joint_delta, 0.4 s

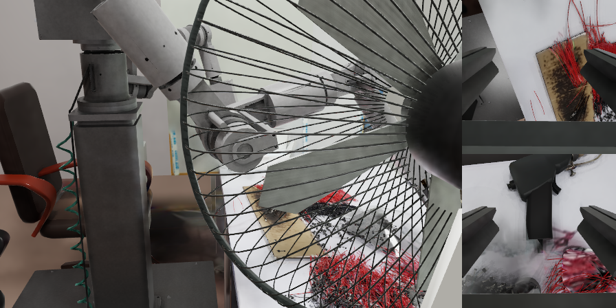R joints 131 -97 -80 -67 -16 71 22, 652 -251 100, 57 -8 -82, -14 -99 0, 70. L joints 85 113 -52 -114 22 111 -121, 271 198 117, 27 -8 -96, 93 -25 28, 73. Camera 143 -985 476, 9 95 -30, 100 -10 0

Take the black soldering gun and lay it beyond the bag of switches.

R502504487489503520510504 L499501500505500501500501
